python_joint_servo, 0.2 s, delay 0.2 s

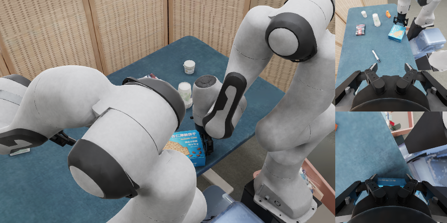R joints -14 -2 31 -172 -7 168 95, 281 -168 30, -3 -6 -100, -90 44 0, 85. L joints -7 -13 25 -135 -25 107 79, 422 284 283, -5 -53 -85, -99 10 0, 85. Camera -332 454 1088, 57 -41 -71, -59 -80 -1
right.servo_j([-0.248, -0.037, 0.541, -3.011, -0.128, 2.934, 1.652])
right.gripper.move(0.085)
left.servo_j([-0.118, -0.231, 0.440, -2.348, -0.436, 1.871, 1.372])
left.gripper.move(0.085)

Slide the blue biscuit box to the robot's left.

right.servo_j([-0.185, 0.072, 0.527, -2.897, -0.190, 2.953, 1.616])
